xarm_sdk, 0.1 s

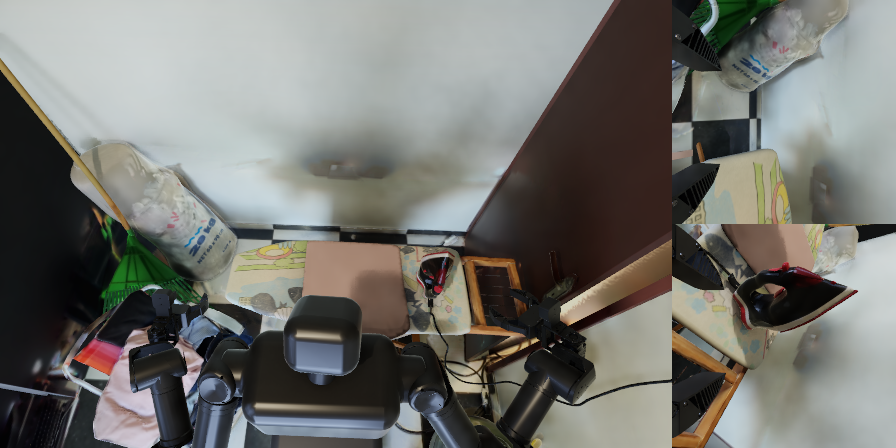R 268 -521 170, 70 51 -49, 61 -79 5, 86. L 282 457 83, 83 -2 -56, -2 -100 1, 94. Camera -135 -25 1252, 52 1 -86, 4 -100 1
right.set_servo_cartesian([268.4, -521.3, 169.9, 174.5, -60.6, 42.4])
right.set_gripper_position(773)
left.set_servo_cartesian([281.9, 456.6, 83.4, 178.9, -56.0, -0.1])
left.set_gripper_position(850)

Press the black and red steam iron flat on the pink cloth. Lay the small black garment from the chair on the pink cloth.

right.set_servo_cartesian([270.6, -499.5, 156.5, 170.5, -66.4, 52.5])
right.set_gripper_position(657)
left.set_servo_cartesian([251.6, 469.6, 34.5, 179.1, -47.9, 3.2])
